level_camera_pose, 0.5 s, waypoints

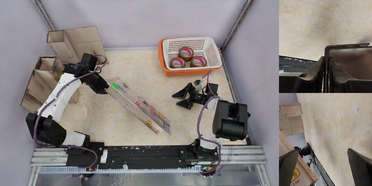R 193 883 450, -79 39 47, 40 91 -9, 87. L -181 761 442, 29 92 25, 66 -38 64, 7. Camera 961, -2 87 49, 100 3 0
R548721363421539547540591491087 L455690360529592525566462564007

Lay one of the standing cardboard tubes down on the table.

R548721363420539546540591493087 L440655367496574567587470539000
